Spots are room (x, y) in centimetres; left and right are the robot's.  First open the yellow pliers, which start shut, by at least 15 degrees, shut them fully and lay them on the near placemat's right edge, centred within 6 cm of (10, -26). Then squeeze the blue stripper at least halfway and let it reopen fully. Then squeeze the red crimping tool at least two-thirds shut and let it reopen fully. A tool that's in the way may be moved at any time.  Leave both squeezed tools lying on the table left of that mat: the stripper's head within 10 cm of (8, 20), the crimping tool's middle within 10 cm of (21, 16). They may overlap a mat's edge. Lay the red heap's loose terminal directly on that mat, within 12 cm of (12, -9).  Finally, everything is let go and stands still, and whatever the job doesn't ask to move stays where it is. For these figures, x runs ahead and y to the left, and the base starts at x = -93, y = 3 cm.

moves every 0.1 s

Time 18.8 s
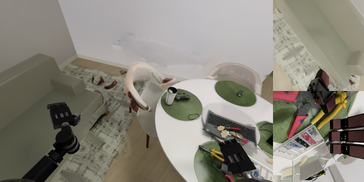C545 R643721320461578549567487573030e669635213 L374705374519564574598492482122e376657258 E500545

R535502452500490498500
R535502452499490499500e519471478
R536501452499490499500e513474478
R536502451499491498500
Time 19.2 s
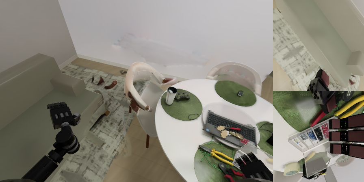C545 R658721299455578543555487582030e677623205 L374705374519564574598492481122e376657258 E500545

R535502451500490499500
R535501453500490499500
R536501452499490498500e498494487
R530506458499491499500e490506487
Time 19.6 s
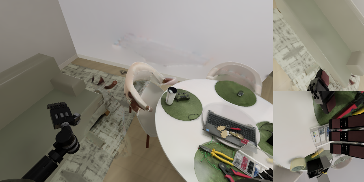C545 R673722279449578536542487590030e679620201 L374705374519564574598492481122e376657258 E500545

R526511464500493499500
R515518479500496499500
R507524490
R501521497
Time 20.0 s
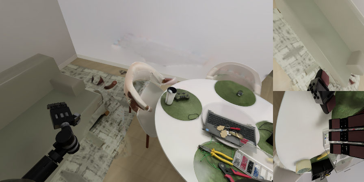C545 R679729271448579533537486592030e669631201 L374705374519564574598492482122e376657258 E500545

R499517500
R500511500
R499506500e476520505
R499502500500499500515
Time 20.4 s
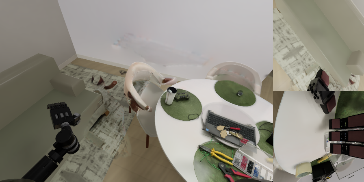C545 R678733271448579533537487592036e658640203 L374705374519564574598492482122e376657258 E500545

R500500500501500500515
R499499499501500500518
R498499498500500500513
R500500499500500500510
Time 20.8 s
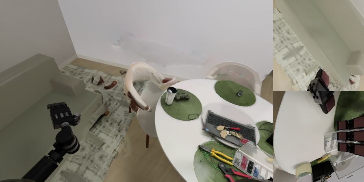C545 R678733271448578533537486592062e657642203 L374705374519564574598493482122e376657258 E500545

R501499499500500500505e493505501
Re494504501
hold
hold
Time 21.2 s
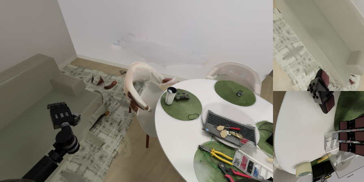C545 R678733270447578533537486592064e656642203 L374705374519564574598493482122e376657258 E500545

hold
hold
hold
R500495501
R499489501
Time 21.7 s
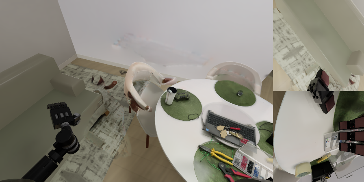C545 R677732271447578533537486592064e659638201 L374705374519564574598493482122e376657258 E500545

R498479505501501500500
R494475509500502500500
R485479521500504500500
R478486531501506500500
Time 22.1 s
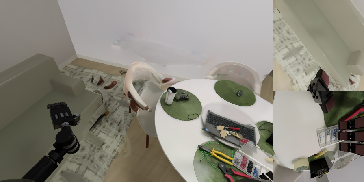C545 R673724277450579536541486590065e669625194 L374705374519564574598492482122e376657258 E500545

R472492539501508501500
R469496544500510501500
R467496545500510501500
R467496544501509501500e484517503
